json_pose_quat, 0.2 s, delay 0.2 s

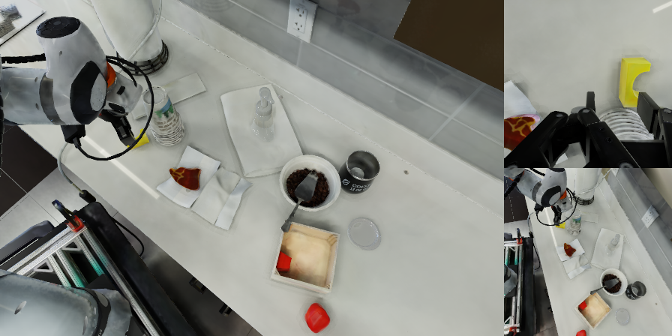R 304 313 97, 1 0 -100, 25 97 0, 42. Camera 242 -236 820, 29 33 -90, 75 -66 0
{"arm": {"position": [0.304, 0.313, 0.097], "rotation": [0.005, 0.127, 0.992, 0.001], "gripper": 0.042}}

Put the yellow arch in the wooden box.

{"arm": {"position": [0.312, 0.335, 0.072], "rotation": [-0.001, 0.120, 0.993, 0.000]}}
